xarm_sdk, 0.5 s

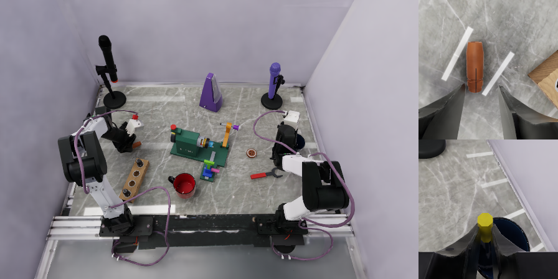R 379 -386 118, 81 -51 -29, -42 -85 32, 15. L 352 346 41, 23 -45 -86, -84 -53 5, 45. Camera -165 17 978, 51 -4 -86, -2 -100 3
right.set_servo_cartesian([378.6, -386.1, 118.0, 132.1, -64.4, 18.4])
right.set_gripper_position(148)
left.set_servo_cartesian([351.7, 345.5, 41.1, 176.4, -30.0, -55.9])
left.set_gripper_position(430)

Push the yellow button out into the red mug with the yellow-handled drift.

right.set_servo_cartesian([378.6, -386.1, 118.0, 132.1, -64.4, 18.5])
right.set_gripper_position(0)
left.set_servo_cartesian([358.6, 347.6, 59.6, 179.2, -50.0, -59.0])
left.set_gripper_position(436)
